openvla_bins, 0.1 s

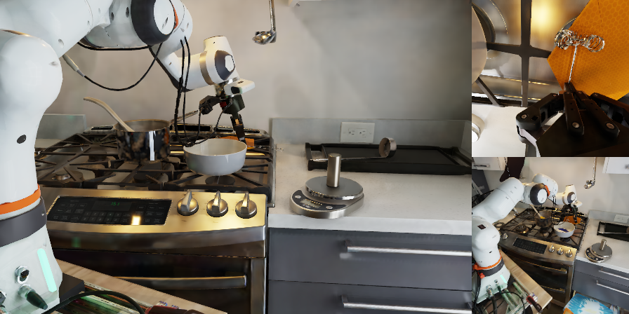R 23 -45 1303, 26 92 31, -6 -30 95, 4. Camera 414, -1 -95 -30

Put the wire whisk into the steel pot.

127 120 125 128 128 128 0
